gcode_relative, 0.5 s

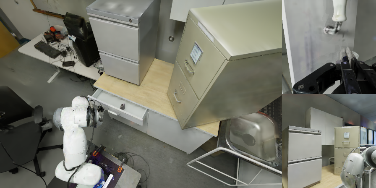R 504 310 -119, 79 6 -60, -60 -3 -80, 0. Camera 102 -346 1116, 49 28 -82, 50 -87 0

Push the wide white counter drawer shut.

G91 G1 X61.7 Y4.5 Z0.0
